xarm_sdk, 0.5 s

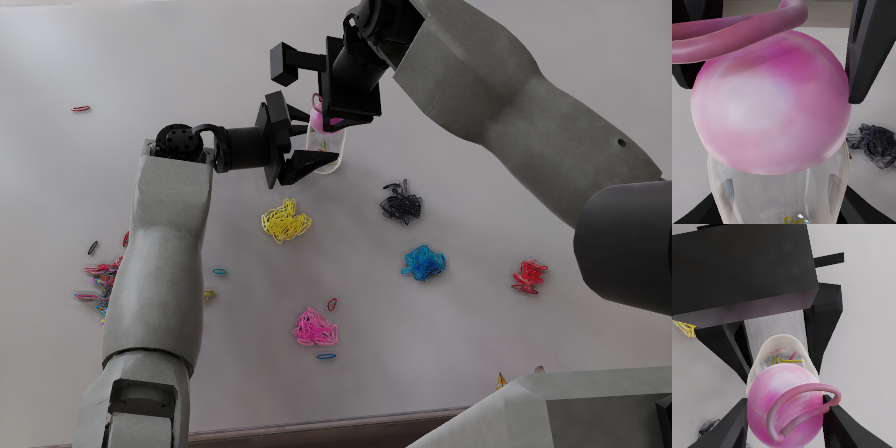R 602 79 132, 1 28 -96, 100 -1 1, 42. L 602 79 55, 17 -97 -18, -98 -18 0, 52. Camera 98 165 938, 39 -10 -92, -7 -99 7
right.set_servo_cartesian([602.3, 79.4, 131.8, 179.4, -16.4, 89.7])
right.set_gripper_position(393)
left.set_servo_cartesian([602.0, 79.0, 54.9, -178.8, -79.6, -81.1])
left.set_gripper_position(495)

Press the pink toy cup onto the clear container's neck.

right.set_servo_cartesian([598.9, 76.9, 140.6, 180.2, -16.4, 89.5])
right.set_gripper_position(626)
left.set_servo_cartesian([600.2, 92.1, 56.3, -178.8, -79.6, -81.1])
left.set_gripper_position(716)
